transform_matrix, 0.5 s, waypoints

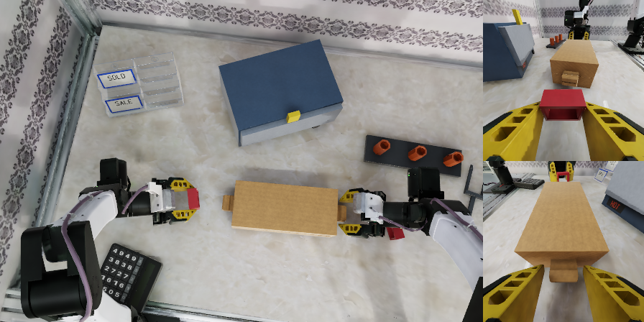R 316 -142 50, -2 85 -52, 100 2 -1, 51. L 301 218 58, 23 -94 -26, -97 -24 0, 46. Camera 188 83 946, 24 3 -97, 13 -99 0
right matrix: -0.002 1.000 -0.022 0.316 0.520 0.019 0.854 -0.142 0.854 -0.010 -0.520 0.050; gripper: 0.051
left matrix: 0.063 -0.971 0.233 0.301 -0.257 -0.241 -0.936 0.218 0.964 -0.001 -0.265 0.058; gripper: 0.046

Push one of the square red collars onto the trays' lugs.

right matrix: 0.087 0.956 0.282 0.323 0.480 -0.288 0.829 -0.153 0.873 0.063 -0.484 0.141; gripper: 0.069
left matrix: 0.063 -0.971 0.233 0.301 -0.256 -0.241 -0.936 0.218 0.965 -0.001 -0.264 0.058; gripper: 0.000
